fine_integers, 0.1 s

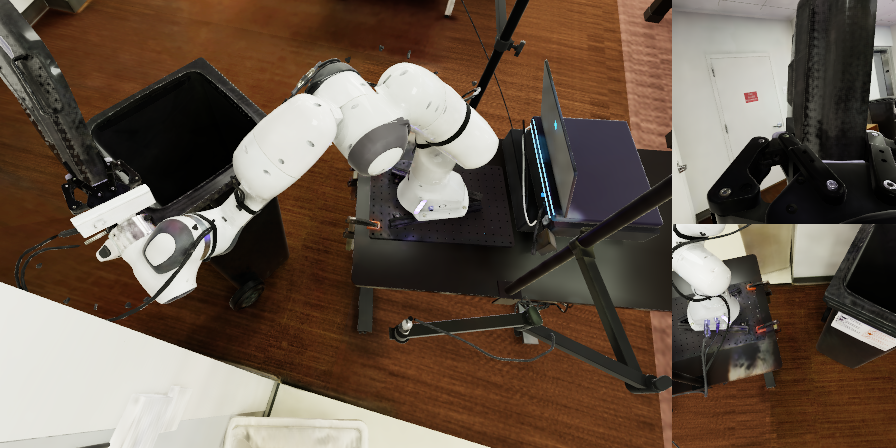R 777 203 441, 66 -70 28, -67 -71 -19, 55. Camera 239 612 1058, 2 -44 -90, -100 -7 1
77670,20317,44059,14384,-7976,20838,5458

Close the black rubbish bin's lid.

72862,17034,42439,14364,-11991,21358,5405
